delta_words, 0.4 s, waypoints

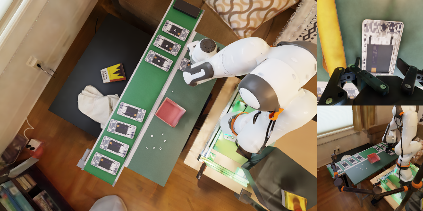R 207 1111 340, 0 100 1, -40 1 -92, 89. Camera 1407, 0 100 10, 100 0 0

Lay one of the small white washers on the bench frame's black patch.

R left 13 up 41 near 20 tipnear 1 cw 7 close 4
